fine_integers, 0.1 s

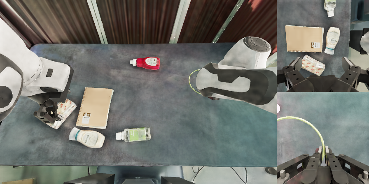R 472 -311 116, 1 -1 -100, -100 0 -1, 6. L 326 248 296, -2 -1 -100, -100 0 2, 85. Camera 168 -5 749, 43 2 -90, 4 -100 0
47226,-31127,11595,-22132,22235,-217,567,32573,24805,29586,22071,-22015,-154,8495

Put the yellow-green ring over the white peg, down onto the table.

50614,-35102,10996,-22221,22307,-100,0,32571,24806,29584,22071,-22014,-155,8494
